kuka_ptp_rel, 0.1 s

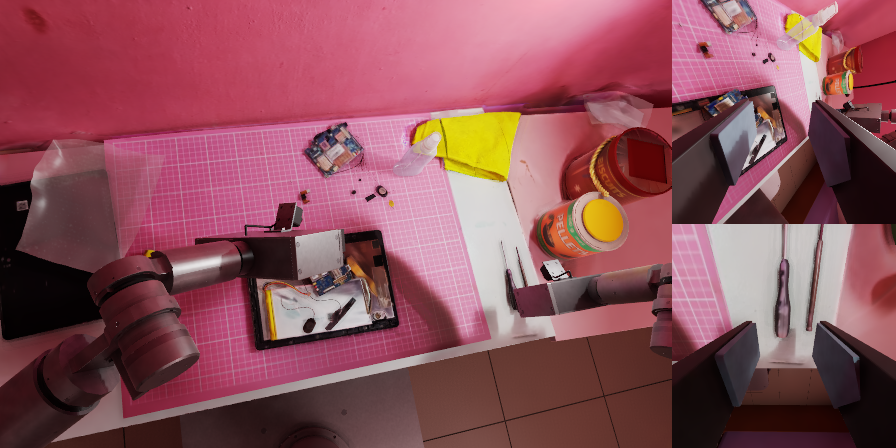R joints 125 -59 36 111 47 -104 -121, 294 -386 57, 0 0 -100, -1 -100 0, 41. L joints -119 -98 146 -92 -33 67 -53, 425 -24 166, 16 -72 -67, -24 -69 68, 41. Camera 317 78 743, 21 -21 -95, -18 -97 17

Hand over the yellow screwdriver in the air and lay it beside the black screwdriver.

L: PTP_REL {A1 -2.54, A2 1.07, A3 0.39, A4 5.42, A5 -0.26, A6 4.95, A7 3.58}
L: GRIP(41.1)
